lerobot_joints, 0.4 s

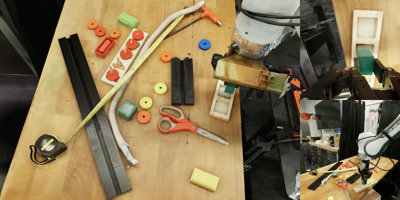R joints 6 -15 5 -152 1 136 113, 395 79 70, -3 0 -100, 97 -22 -3, 23. Camera 574 450 685, 5 -44 -90, -100 -8 -1
{"j1.pos": 6.2, "j2.pos": -14.8, "j3.pos": 5.3, "j4.pos": -151.8, "j5.pos": 0.6, "j6.pos": 135.7, "j7.pos": 113.1, "grip.pos": 29}

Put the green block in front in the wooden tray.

{"j1.pos": 6.0, "j2.pos": -14.7, "j3.pos": 5.4, "j4.pos": -152.7, "j5.pos": 0.4, "j6.pos": 138.2, "j7.pos": 113.8, "grip.pos": 0}
